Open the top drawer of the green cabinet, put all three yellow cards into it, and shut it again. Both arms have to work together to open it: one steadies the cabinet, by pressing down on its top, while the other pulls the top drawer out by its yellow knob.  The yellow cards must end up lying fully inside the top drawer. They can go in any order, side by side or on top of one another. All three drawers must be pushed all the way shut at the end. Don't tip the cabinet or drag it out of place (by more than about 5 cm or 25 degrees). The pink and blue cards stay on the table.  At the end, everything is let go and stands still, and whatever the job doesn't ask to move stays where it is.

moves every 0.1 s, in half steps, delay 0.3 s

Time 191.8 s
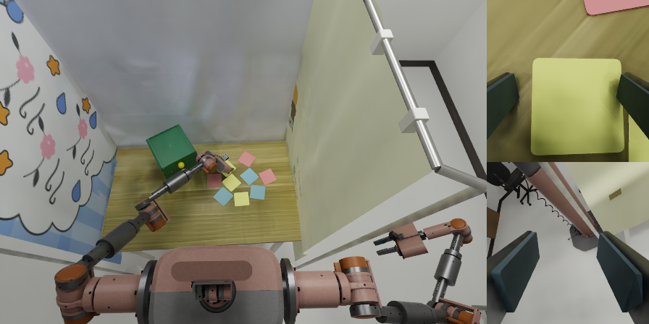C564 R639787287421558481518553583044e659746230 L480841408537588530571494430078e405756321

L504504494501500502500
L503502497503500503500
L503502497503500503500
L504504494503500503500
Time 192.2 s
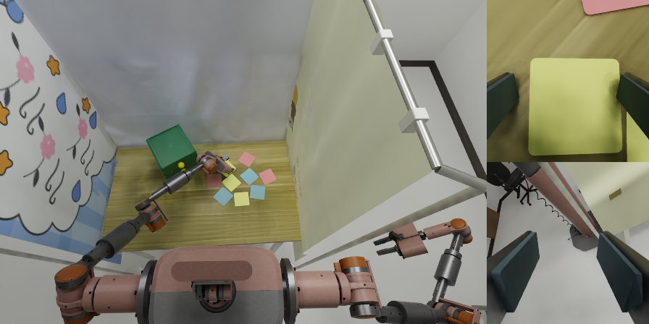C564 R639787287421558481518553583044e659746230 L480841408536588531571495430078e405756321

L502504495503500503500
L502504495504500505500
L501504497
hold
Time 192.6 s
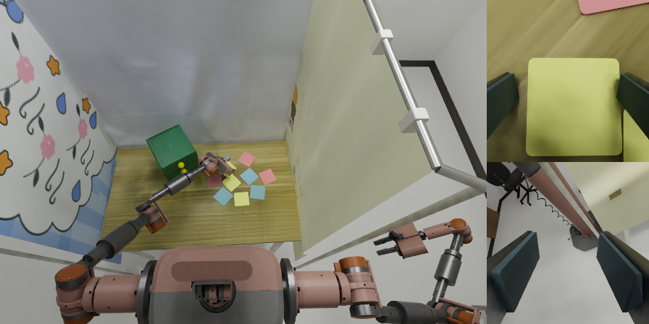C564 R639787287421558481518553583044e659746230 L482841407535588533571498430078e405757320

hold
hold
hold
hold
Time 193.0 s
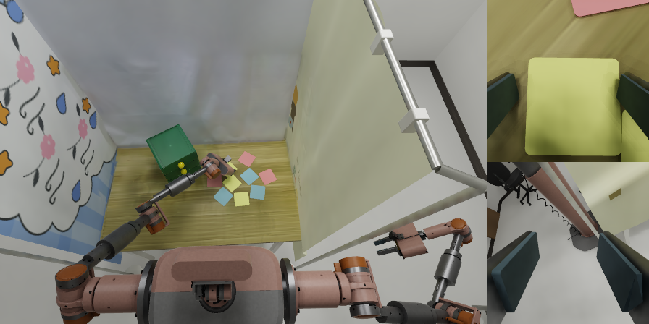C564 R639787287421558481518553583044e659746230 L482841406534588534571500430078e405758319

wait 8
L500500500500500500495
L500500500500500500495
L500500500500500500495
L500498500500500500495
L500500500500500500495
L501500502500500500495
L500500500500500500495
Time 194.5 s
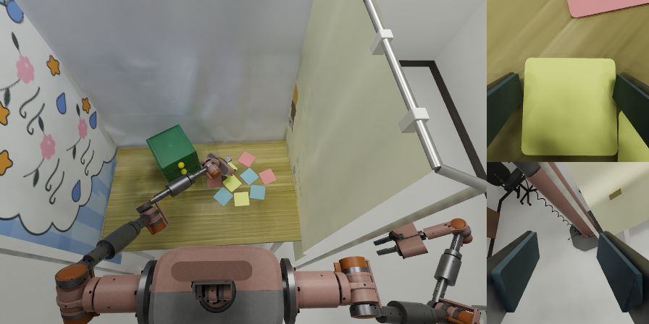C564 R639787287421558481518553583044e659746230 L483841406534588534571500430071e405758319

L500500500500500500495
hold
hold
hold
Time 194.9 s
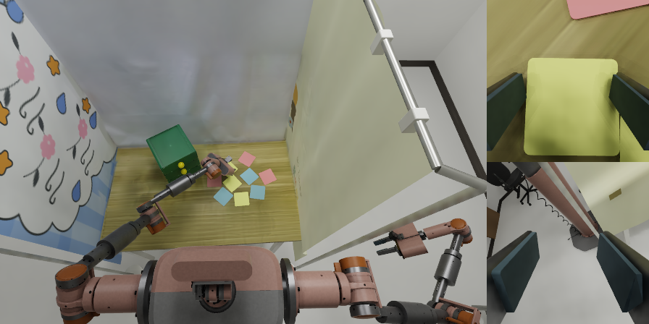C564 R639787287421558481518553583044e659746230 L483841406534588534571500430066e406758319

hold
L500472500
L500446500
L501462502
L501486504
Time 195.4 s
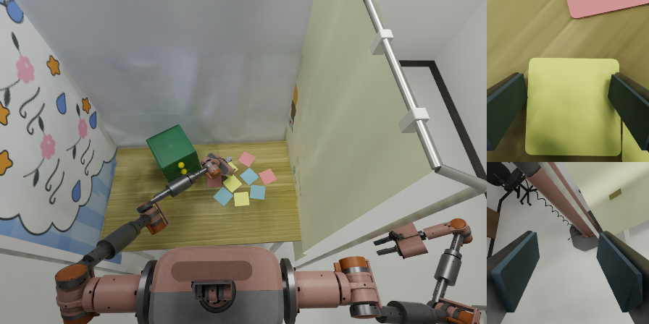C564 R639787287421558481518553583044e659746230 L483840406533588534571500430064e405758319

L501496502
hold
hold
hold
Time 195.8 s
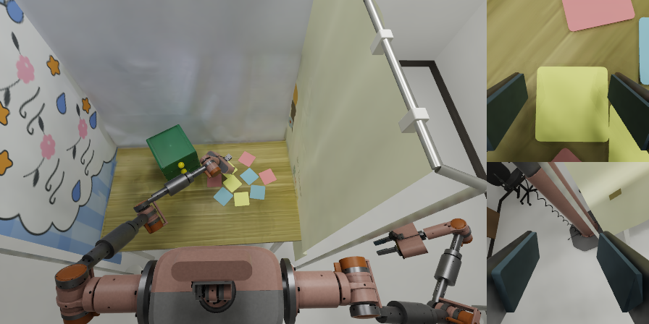C564 R639787287421558481518553583044e659746230 L483835406533588534571500429064e403758320

hold
L502500499500500500514
L502500499500500500514
hold
hold
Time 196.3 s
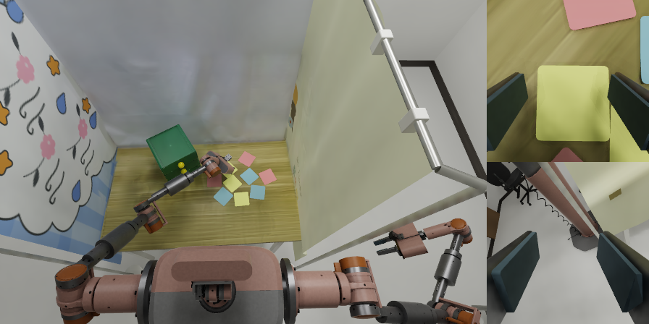C564 R639787287421558481518553583044e659746230 L483835406533588533571500429069e403758320

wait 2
L494500494
L488500489
L491500493
L497502497
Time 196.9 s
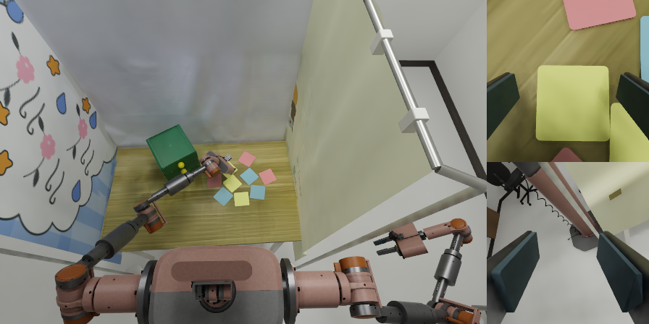C564 R639787287421558481518553583044e659746230 L482835406533588534571500430078e402758320

hold
hold
L503502501
L503504501
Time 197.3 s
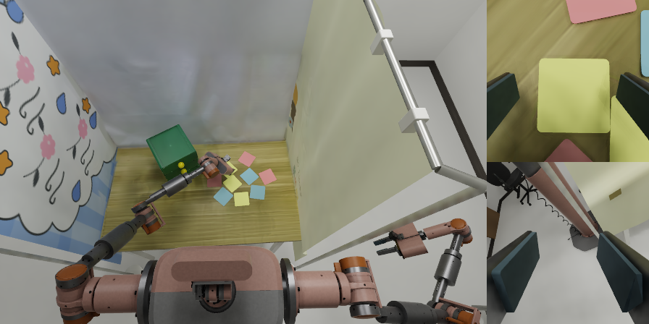C564 R639787287421558481518553583044e659746230 L481835404533588533571500430078e400759319

L503504501499500498500
L503502501
L503504501497500499500
L503504501
L503504501499500498500
L503502503
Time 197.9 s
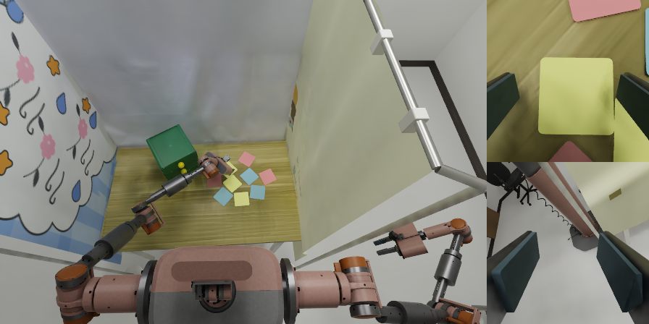C564 R639787287421558481518553583044e659746230 L481837404534588533571499429078e401759319

L503504501497500499500
L503504501
L503502503499500498500
L503504503499502498500
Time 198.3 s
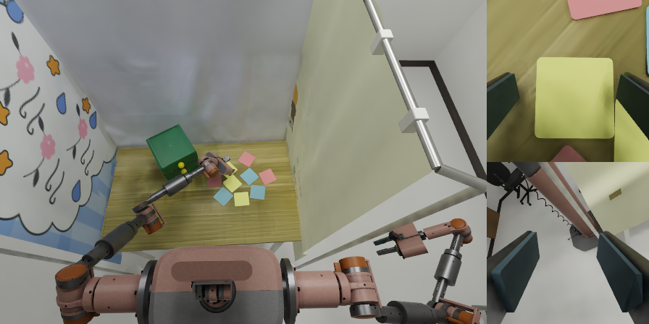C564 R639787287421558481518553583044e659746230 L481837405534588532571498429078e402758320

L503504501
L503502501497500497500
L503504501
L503504503
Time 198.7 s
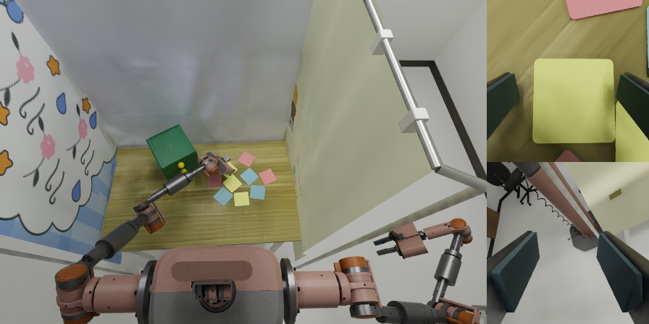C564 R639787287421558481518553583044e659746230 L482838405535588531570497429078e403757320

L503504501
L503502501
L503502503499500498500
L503504503
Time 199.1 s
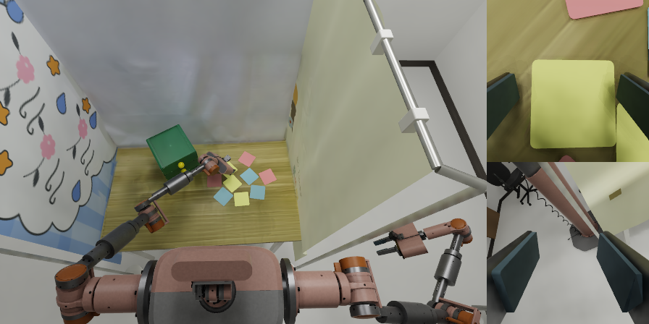C564 R639787287421558481518553583044e659746230 L482839405536588530570495429078e404757320

L502504499
L502504499
L500504500
L500504500
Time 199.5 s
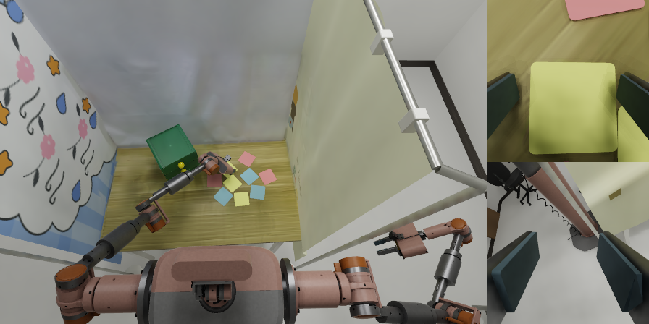C564 R639787287421558481518553583044e659746230 L483839406537588530570495429078e405756320

L500504500
L500504500
L500504500
L500506500
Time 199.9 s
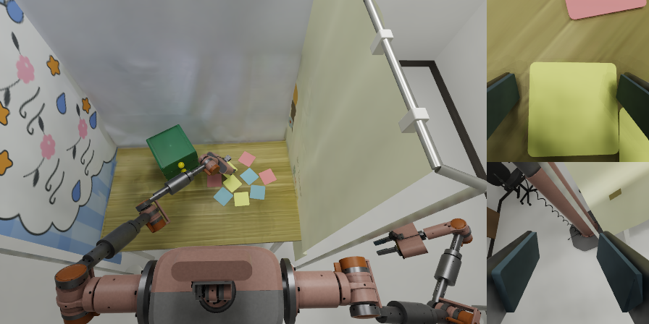C564 R639787287421558481518553583044e659746230 L483840406537588530570495429078e405756320

L500506500
hold
hold
hold
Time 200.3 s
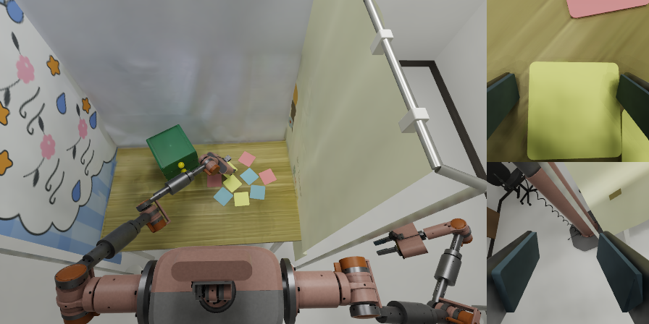C564 R639787287421558481518553583044e659746230 L483841406537588530570495429078e406756320

L500498500
L499496498
hold
hold
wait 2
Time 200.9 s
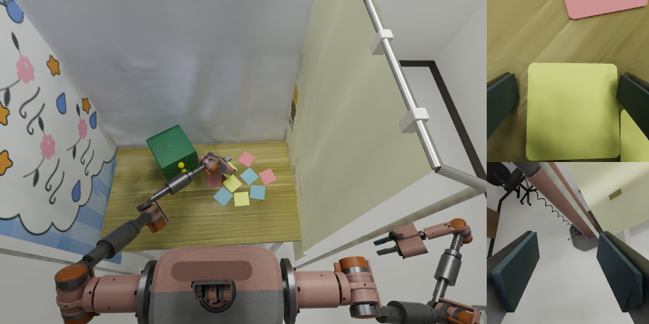C564 R639787287421558481518553583044e659746230 L483840406537588530570495429078e406756320

L501500497
L503502497
L503504497
L503504497
L503504497
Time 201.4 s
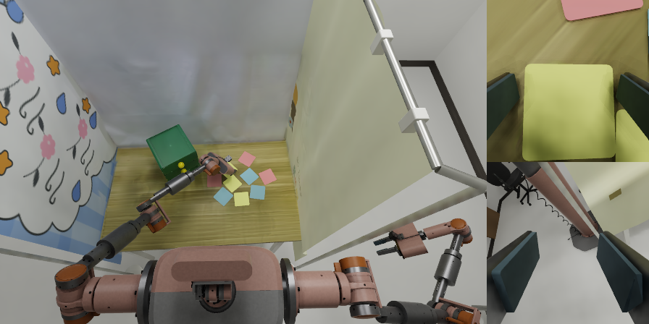C564 R639787287421558481518553583044e659746230 L484840406538588530570494429078e406756320

L503502497
L501500497
L503500497
L503502497
L503502497501500502500
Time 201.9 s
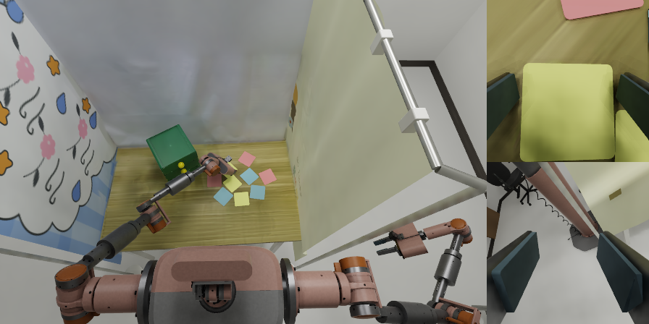C564 R639787287421558481518553583044e659746230 L484841405538588530570494429078e406757320

L501502497503500503500
L502502495
L502504495503500503500
L501504497504500505500
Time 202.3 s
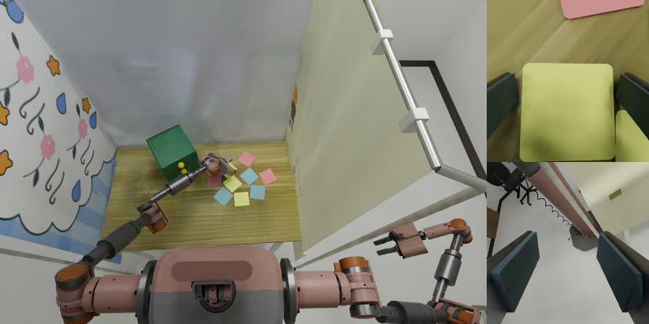C564 R639787287421558481518553583044e659746230 L484841405536588531570496429078e406757320

L501504497
L503502497
Le504508492
hold
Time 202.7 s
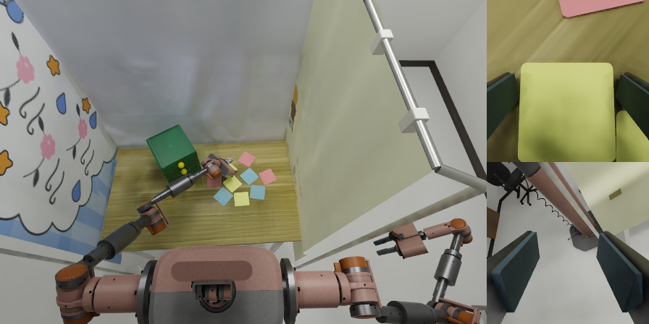C564 R639787287421558481518553583044e659746230 L484841405534588533570500429078e406758319

hold
hold
hold
L500500500
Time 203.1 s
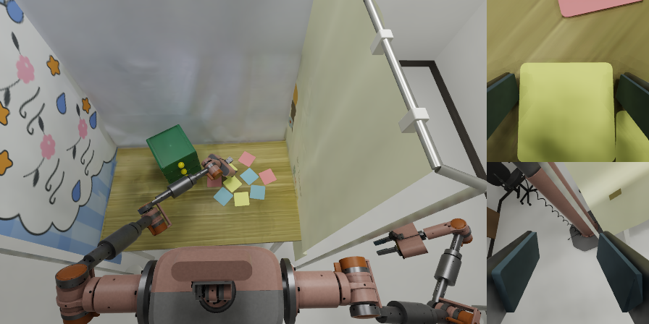C564 R639787287421558481518553583044e659746230 L484841405534588533570500429078e407759318

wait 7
L502500499500500500495
L502500499500500500495
L499500498500500500495
L499500498500500500495
L500502500500500500495
L500472500500500500508
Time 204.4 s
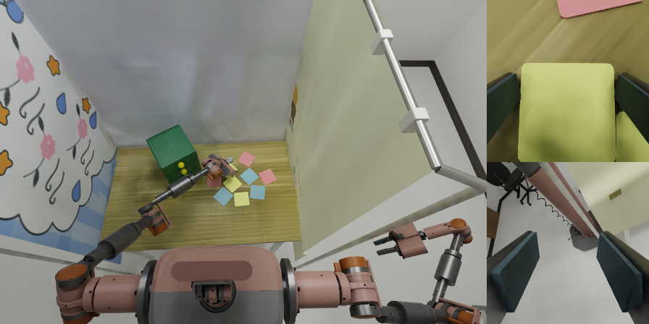C564 R639787287421558481518553583044e659746230 L485841405534588533570500429075e407759318

L500446500
L503462501
L499488503
hold
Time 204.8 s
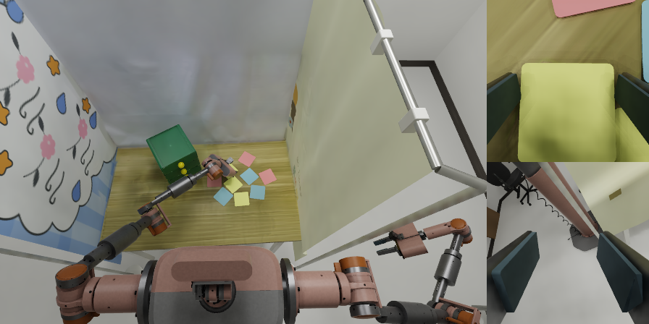C564 R639787287421558481518553583044e659746230 L485839403534588532570499429074e406759318

hold
hold
hold
R493522486487508505500 L494468502501496502500
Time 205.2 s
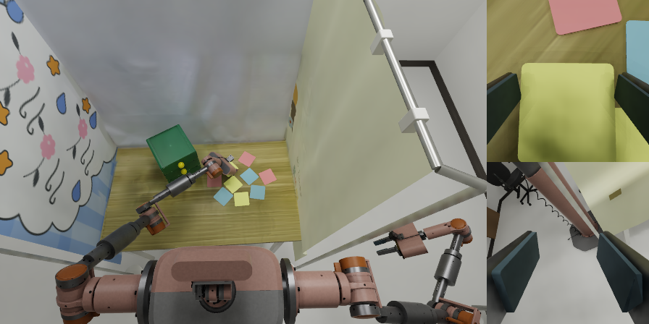C564 R639787287421558481518553583044e659746230 L486835404535588533570499428074e404759319

R486544471475514508500 L489436504503492503500
R481550464472514512500 L475408508503484501500
R479548463472514512500 L463394511500476500500
R474546462472514512500 L457390515501474502500
R472546461471512514500 L454390514501472502500
R467544460471512514500 L448392514501468502500
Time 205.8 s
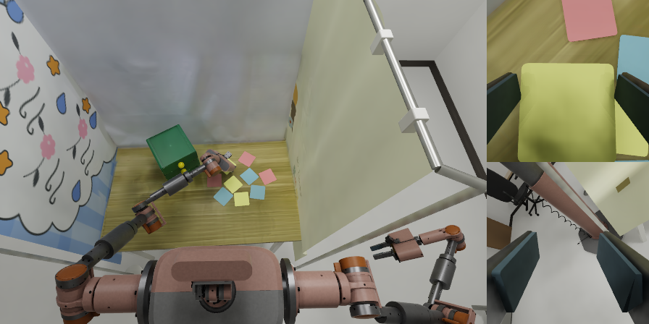C564 R637794282416550480522566572044e657749229 L482822404530589535577499436074e400758320

R465540461470510512500 L444394515501466502500
R465538461470510512500 L436400516502464499500
R464538462471510514500 L429404516502462499500
R461536461471508514500 L414422515500458500500
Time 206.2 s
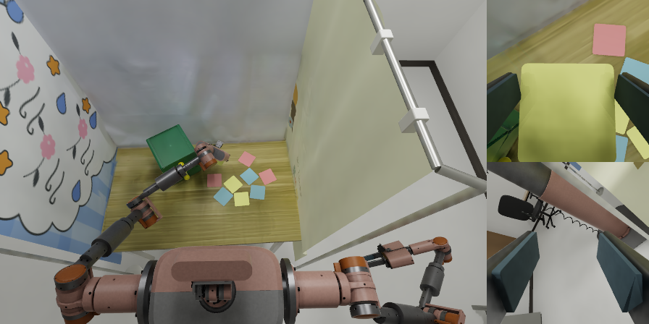C564 R630804273409536478521583551044e651756226 L469797407518589541591500460074e396753324

R458534459469506515500 L401438515502454499500e460470520
R457530460469506515500 L390462513503456501500e447480512
R457530460469506515500 L381480509501460504500
R454528459471506514500 L382496502501460502500
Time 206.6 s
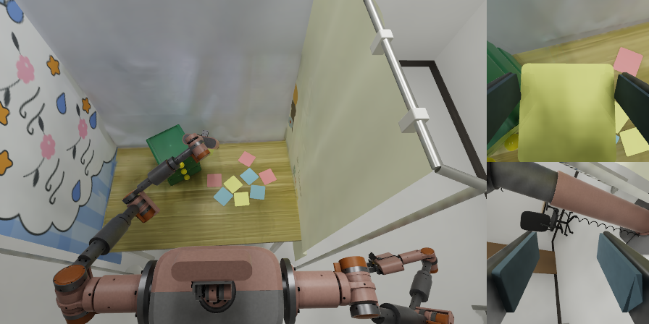C564 R623811266405523478515593532044e647761224 L454781410507589545599499487074e393749327

R452524459469504515500 L380504501503460501500
R453520461471502514500 L389514498502466499500
R453520461471502514500 L398520497500470500500
R472512480484502510500 L427526498501478502500
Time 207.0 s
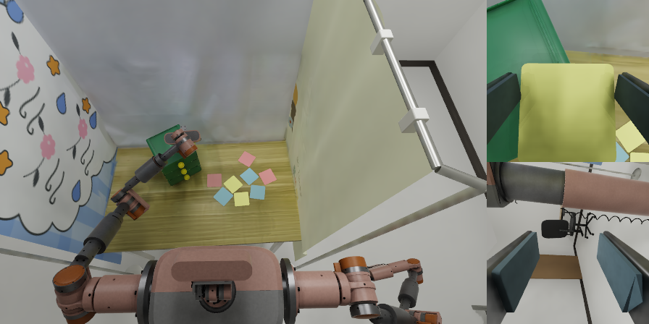C564 R614817258403508478506599510044e641767223 L430778411491589545598500518074e382748328

R492504494 L451530498501486502500
L472530499500492500500
L487526500
L496514499
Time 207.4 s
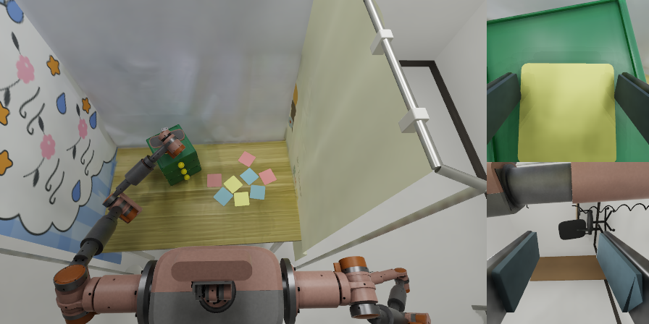C564 R606820251402496479498600493044e636771221 L410783411481588543592501539074e374752324

L497504499
hold
hold
hold
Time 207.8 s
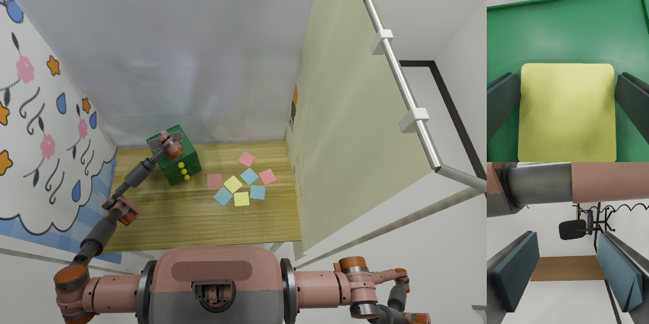C564 R606820251402496479498600493044e636771221 L409786411481588543592500539074e373754323

hold
L500502500
L500506500
L500508500
L500506500
hold
L500502500
L501504502
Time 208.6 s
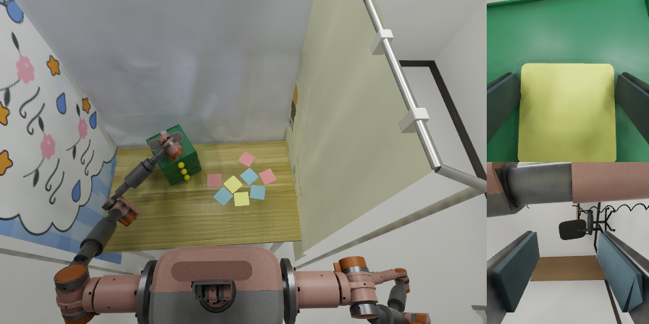C564 R606820251402496479498600493044e636771221 L409787411481588543592500539074e373755322

L500504500
hold
hold
hold
hold
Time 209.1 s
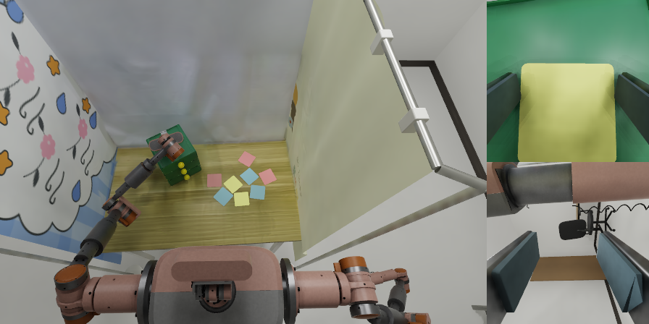C564 R606820251402496479498600493044e636771221 L409788411481588543592500540074e373755322

hold
L500502500
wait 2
R500502500497502499500e499500498
R504506499490506497500e497500497
R509510497484510495500e494502496
R515516495475516494500e490504497
R516522492466522495500e488506496
R518524490461528497500e485508494
R516526484454532501500e485508493
